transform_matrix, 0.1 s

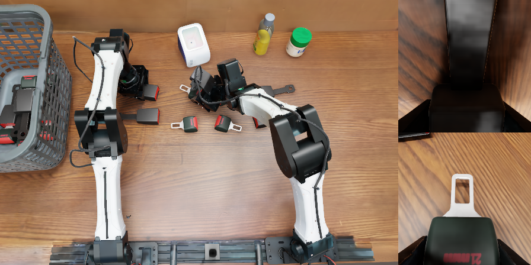R 500 20 19, 38 60 -70, 87 -49 5, 51. L 517 206 16, -1 -27 -96, 98 -21 5, 49. Camera 35 46 888, 35 -3 -94, -4 -100 1
right matrix: 0.311 0.871 0.381 0.500 0.629 -0.489 0.604 0.020 0.713 0.051 -0.700 0.019; gripper: 0.051
left matrix: 0.220 0.975 -0.008 0.517 0.937 -0.214 -0.275 0.206 -0.270 0.053 -0.962 0.016; gripper: 0.049

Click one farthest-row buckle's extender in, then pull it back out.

right matrix: 0.318 0.884 0.342 0.492 0.633 -0.467 0.618 0.025 0.706 0.020 -0.708 0.003; gripper: 0.030
left matrix: 0.214 0.976 -0.030 0.514 0.939 -0.214 -0.268 0.200 -0.268 0.029 -0.963 0.012; gripper: 0.030
